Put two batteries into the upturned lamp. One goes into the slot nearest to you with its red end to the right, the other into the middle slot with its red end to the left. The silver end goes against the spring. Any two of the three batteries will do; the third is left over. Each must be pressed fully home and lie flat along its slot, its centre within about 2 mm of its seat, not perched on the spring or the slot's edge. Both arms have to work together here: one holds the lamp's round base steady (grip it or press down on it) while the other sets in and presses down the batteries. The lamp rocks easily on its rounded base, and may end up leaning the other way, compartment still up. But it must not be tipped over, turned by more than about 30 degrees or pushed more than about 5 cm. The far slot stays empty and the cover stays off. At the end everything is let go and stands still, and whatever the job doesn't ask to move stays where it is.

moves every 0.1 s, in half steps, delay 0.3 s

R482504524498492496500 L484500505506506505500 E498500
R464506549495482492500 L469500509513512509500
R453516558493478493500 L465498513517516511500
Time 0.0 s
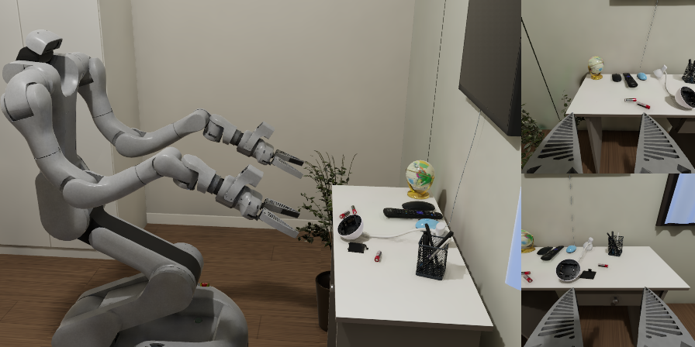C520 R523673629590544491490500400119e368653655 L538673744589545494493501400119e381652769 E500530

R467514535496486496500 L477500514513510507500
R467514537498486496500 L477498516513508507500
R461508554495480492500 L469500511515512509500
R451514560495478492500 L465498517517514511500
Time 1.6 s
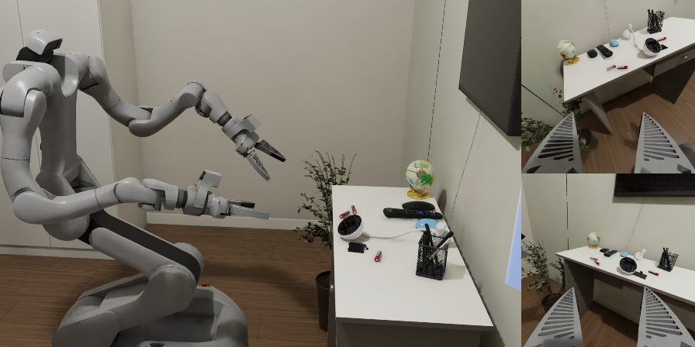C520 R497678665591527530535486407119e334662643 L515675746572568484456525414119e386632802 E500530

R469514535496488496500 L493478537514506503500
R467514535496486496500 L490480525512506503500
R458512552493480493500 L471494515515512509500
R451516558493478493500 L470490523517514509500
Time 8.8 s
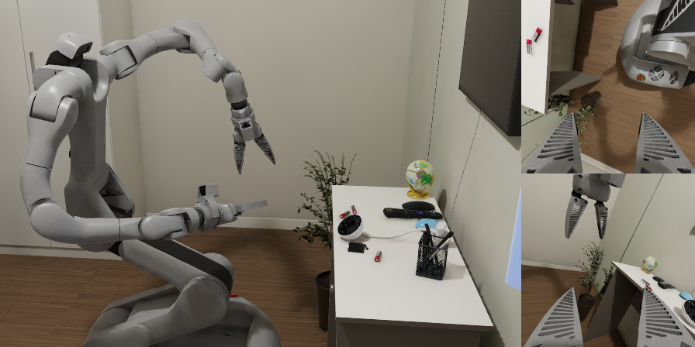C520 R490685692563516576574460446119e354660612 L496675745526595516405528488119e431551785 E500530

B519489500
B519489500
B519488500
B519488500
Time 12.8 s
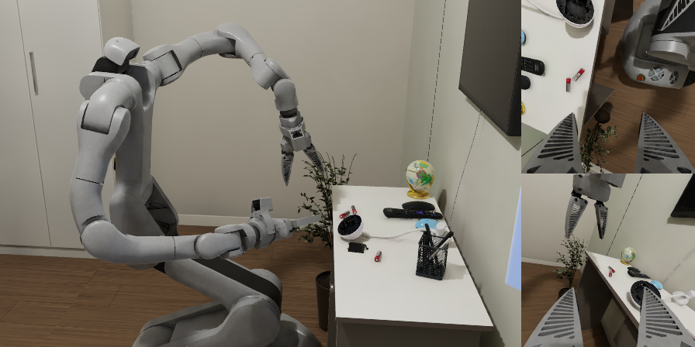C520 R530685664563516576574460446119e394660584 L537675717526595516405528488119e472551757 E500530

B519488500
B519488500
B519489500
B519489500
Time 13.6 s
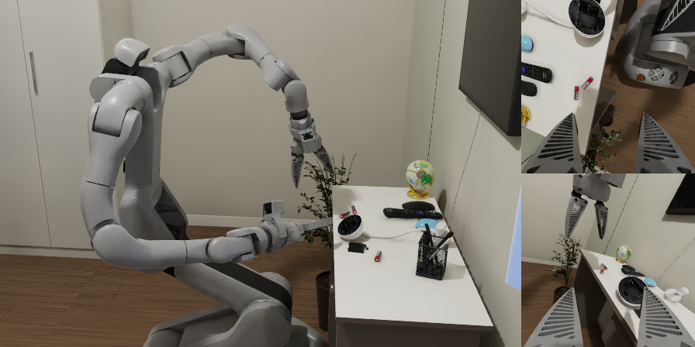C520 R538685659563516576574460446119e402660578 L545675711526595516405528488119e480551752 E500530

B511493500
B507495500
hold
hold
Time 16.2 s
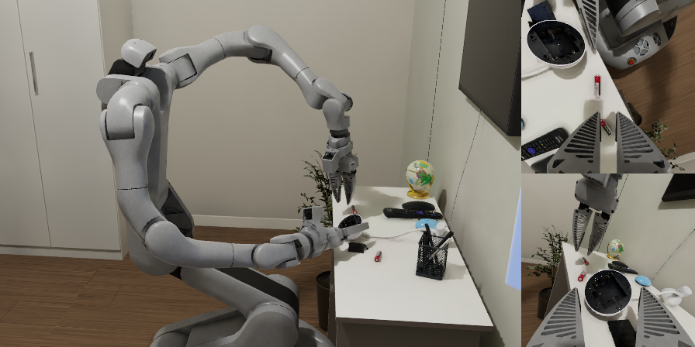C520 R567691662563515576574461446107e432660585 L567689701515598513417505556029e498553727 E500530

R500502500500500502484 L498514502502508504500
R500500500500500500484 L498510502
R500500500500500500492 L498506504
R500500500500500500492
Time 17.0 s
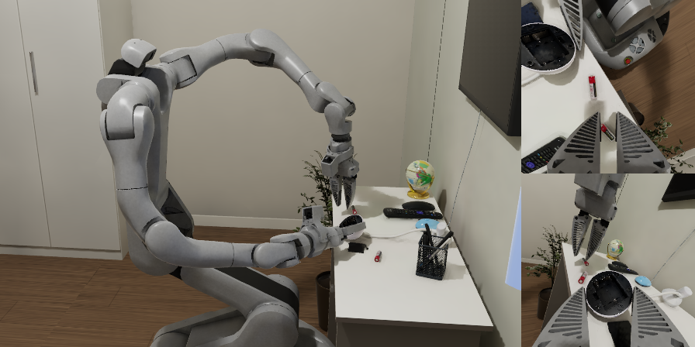C520 R567691662563515576574461446087e432660585 L566693701513598513422502562029e499555726 E500530

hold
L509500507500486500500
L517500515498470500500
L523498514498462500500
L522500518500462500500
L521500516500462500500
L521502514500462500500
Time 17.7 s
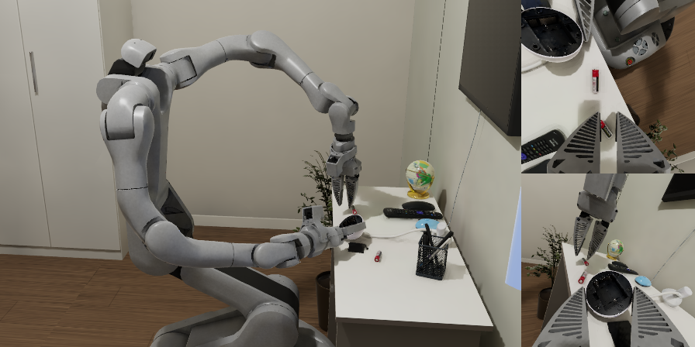C520 R567691662563515576574461446087e432660585 L569693703511598514414502551029e500557724 E500530

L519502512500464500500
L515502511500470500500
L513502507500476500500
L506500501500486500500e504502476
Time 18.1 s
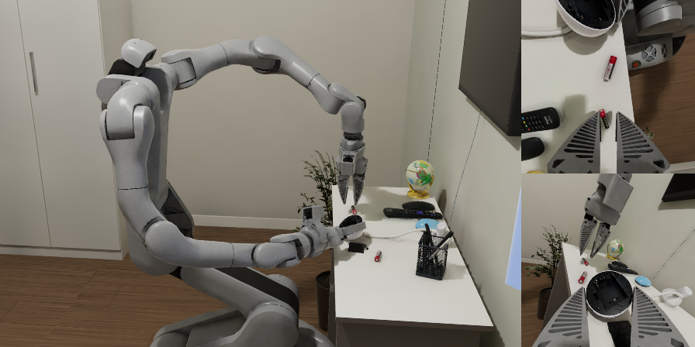C520 R567691662563515576574461446087e432660585 L574693707507598517404502526029e502561720 E500530

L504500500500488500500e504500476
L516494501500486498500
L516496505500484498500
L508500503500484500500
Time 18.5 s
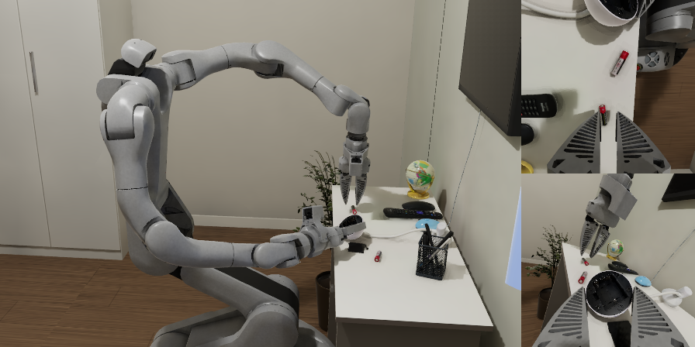C520 R567691662563515576574461446087e432660585 L576694710504598518401501512029e504564715 E500530

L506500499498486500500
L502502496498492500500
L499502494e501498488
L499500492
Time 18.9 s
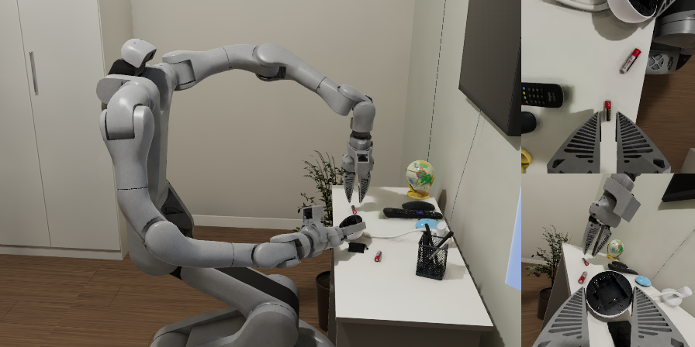C520 R567691662563515576574461446087e432660585 L579693711503598519400502503029e505565712 E500530

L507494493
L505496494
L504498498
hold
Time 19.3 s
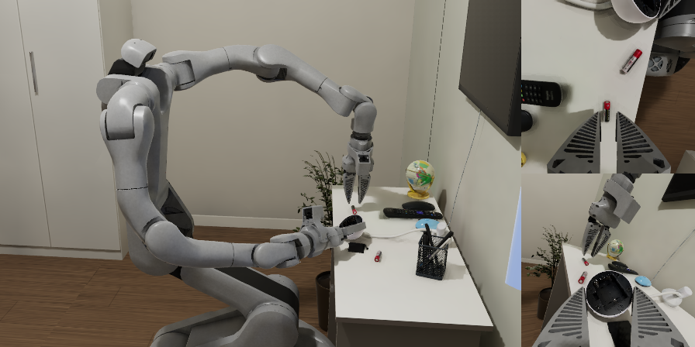C520 R567691662563515576574461446087e432660585 L578693711501598519400502499029e505566710 E500530

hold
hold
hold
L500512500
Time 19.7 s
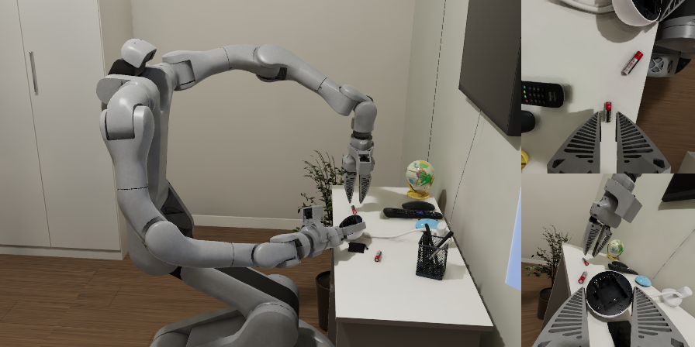C520 R567691662563515576574461446087e432660585 L579693711502598519400502499029e505566710 E500530

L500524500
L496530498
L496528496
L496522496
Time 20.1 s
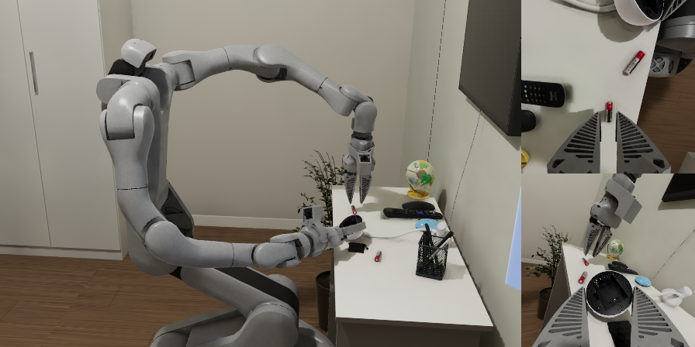C520 R567691662563515576574461446087e432660585 L579693711503598519400503499029e505566710 E500530

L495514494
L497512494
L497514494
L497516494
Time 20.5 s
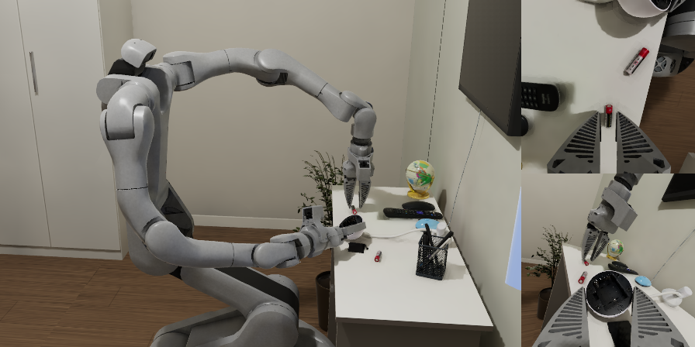C520 R567691662563515576574461446087e432660585 L579698711502598519400503499029e506569709 E500530

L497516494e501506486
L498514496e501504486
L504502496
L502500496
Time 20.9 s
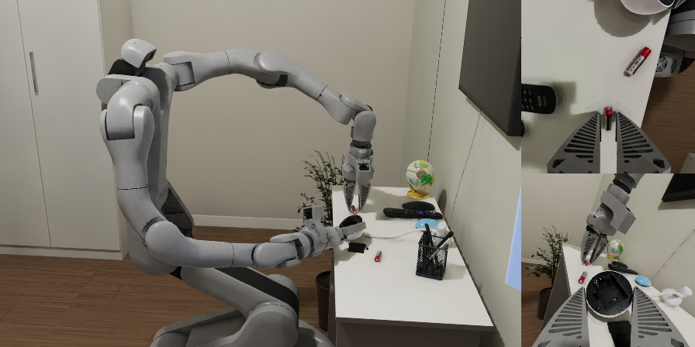C520 R567691662563515576574461446087e432660585 L579700711502598519400503499029e506571709 E500530

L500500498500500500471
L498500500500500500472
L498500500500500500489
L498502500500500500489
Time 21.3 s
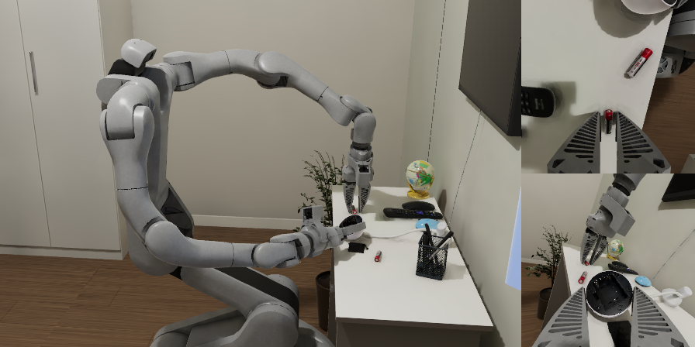C520 R567691662563515576574461446087e432660585 L579702711502598519400502499020e506572707 E500530

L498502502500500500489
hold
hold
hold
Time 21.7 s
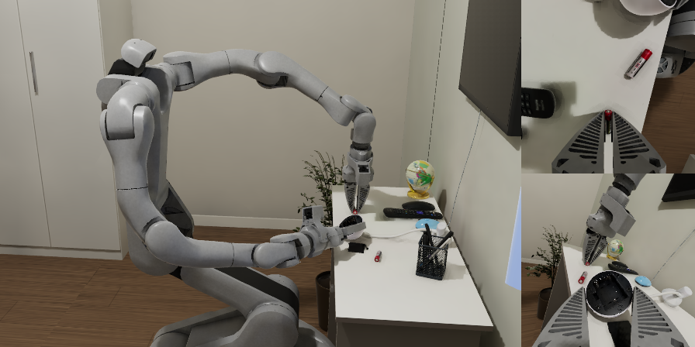C520 R567691662563515576574461446087e432660585 L579702710502598519400503500012e506571707 E500530

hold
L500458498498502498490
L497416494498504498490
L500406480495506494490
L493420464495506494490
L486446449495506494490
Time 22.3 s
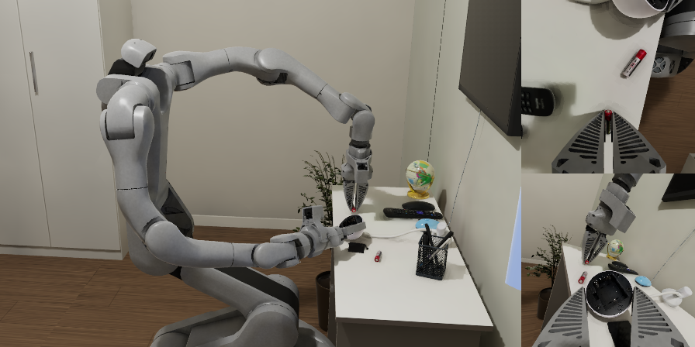C520 R567691662563515576574461446087e432660585 L578698710503598518400502501012e505567709 E500530

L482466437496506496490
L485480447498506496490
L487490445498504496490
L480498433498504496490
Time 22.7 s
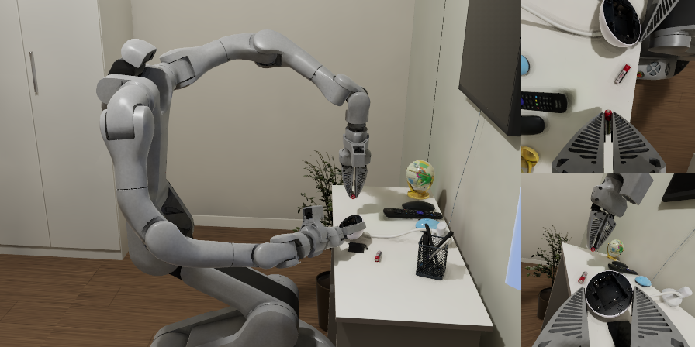C520 R567691662563515576574461446087e432660585 L575685703506599515400505504012e502555713 E500530

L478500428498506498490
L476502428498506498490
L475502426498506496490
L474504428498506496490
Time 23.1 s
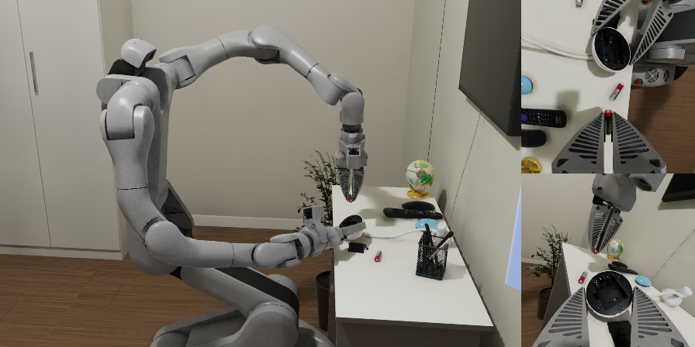C520 R567691662563515576574461446087e432660585 L571684691508599513400507507012e501551711 E500530

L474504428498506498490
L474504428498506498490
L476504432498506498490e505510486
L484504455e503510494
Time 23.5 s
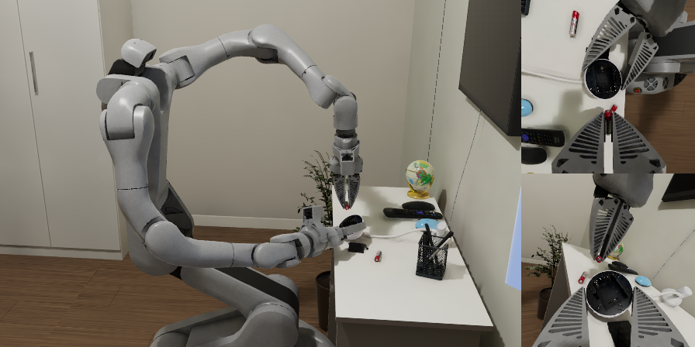C520 R567691662563515576574461446087e432660585 L566684677511599511401510510012e501550708 E500530

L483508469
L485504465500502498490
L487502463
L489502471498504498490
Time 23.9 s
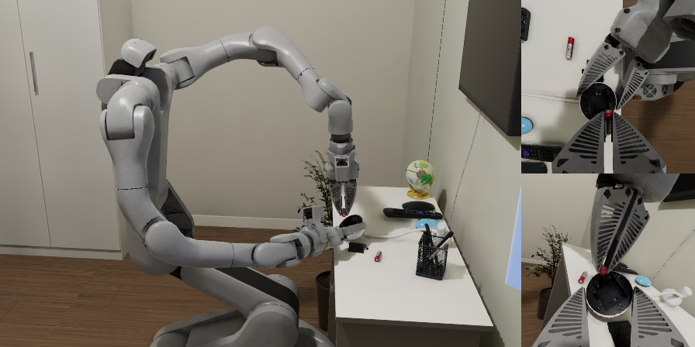C520 R567691662563515576574461446087e432660585 L562685666512599510401511512012e501551705 E500530

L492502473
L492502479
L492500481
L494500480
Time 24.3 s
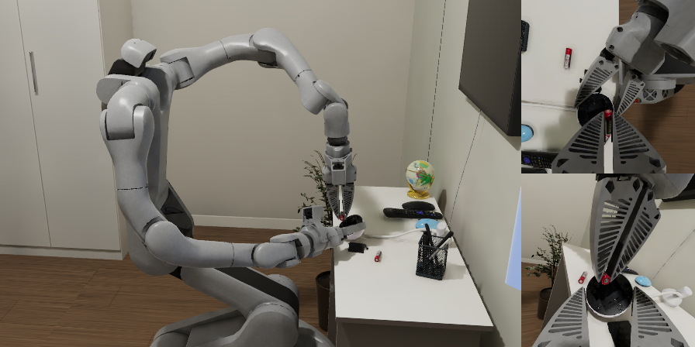C520 R567691662563515576574461446087e432660585 L560685660513599509402512514012e501552702 E500530

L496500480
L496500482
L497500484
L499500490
